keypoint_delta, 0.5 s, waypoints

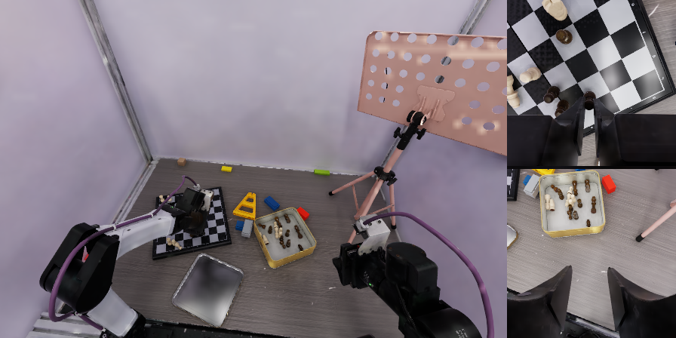R 241 561 251, -22 52 82, 97 0 25, 45. L -176 776 453, 15 84 53, 96 0 -27, 11. Camera 828, 2 71 71, 100 -3 0

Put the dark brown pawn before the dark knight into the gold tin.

R500500500496500498505500501 L547427507500495505522495502
